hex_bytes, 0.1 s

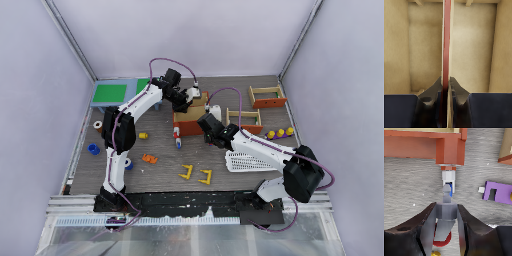R 79 807 437, -7 73 68, 99 -2 12, 24. L -39 817 585, 62 78 12, 12 5 -99, 8. Camera 929, -1 86 51, 100 1 0

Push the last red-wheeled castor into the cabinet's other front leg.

800800800800800800FFF800800800800800800FFA
